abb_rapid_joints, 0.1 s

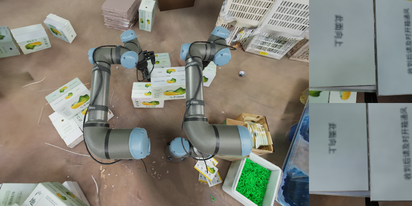R joints -92 -85 -83 -109 102 -97, 414 -286 406, -8 24 -97, 99 8 -6, 0. L joints -88 -81 -86 -110 74 86, 389 2 404, -13 -31 -94, -98 -8 17, 0. Camera -175 -43 1151, 46 1 -89, 1 -100 0
T_ROB_R: MoveAbsJ [-91.9,-84.6,-82.8,-108.6,102.5,-97.2], vmax, fine, tool0;
T_ROB_R: g_MoveTo 0.2;
T_ROB_L: MoveAbsJ [-88.1,-81.3,-86.3,-110.1,73.7,86.5], vmax, fine, tool0;
T_ROB_L: g_MoveTo 0.1;

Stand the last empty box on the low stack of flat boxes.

T_ROB_R: MoveAbsJ [-89.8,-84.5,-83.0,-108.7,103.2,-95.9], vmax, fine, tool0;
T_ROB_R: g_MoveTo 0.1;
T_ROB_L: MoveAbsJ [-86.0,-80.3,-86.8,-110.9,73.8,87.9], vmax, fine, tool0;
T_ROB_L: g_MoveTo 0.4;
